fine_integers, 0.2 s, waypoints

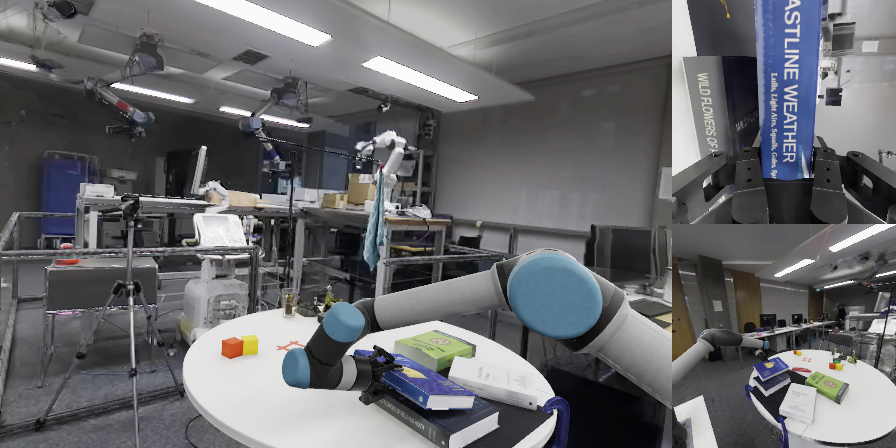R 648 176 113, -12 -96 -26, -3 -26 97, 34. Camera 74 917 530, 74 -67 -6, -66 -75 7
64758,17587,11309,18321,-1123,-872,3417

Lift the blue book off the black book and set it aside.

64952,17396,11905,18311,-1115,-835,32
